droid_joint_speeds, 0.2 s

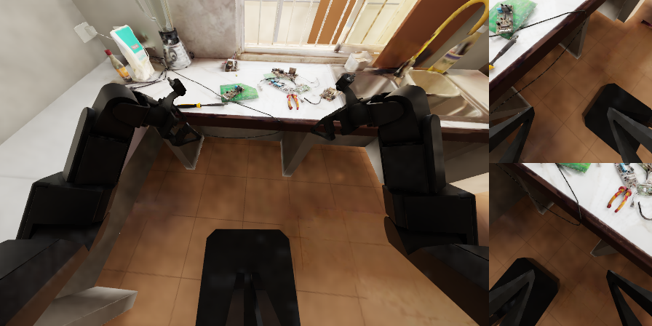R joints -21 30 5 -110 -48 15 88, 553 -232 173, 50 36 -79, 58 -81 1, 99. L joints 23 -35 -11 108 60 -25 -86, 531 200 172, 38 -49 -79, -79 -61 0, 99. Torso joints 13. Base. Camera 218 24 492, 50 0 -87, 1 -100 0

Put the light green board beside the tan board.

[0.00, 0.00, 0.00, 0.00, 0.00, 0.00, 0.00, 0.01, 0.00, 0.00, 0.00, 0.00, 0.00, 0.00, 0.00, 0.01, 0.000, 0.040, 0.003, 0.00]
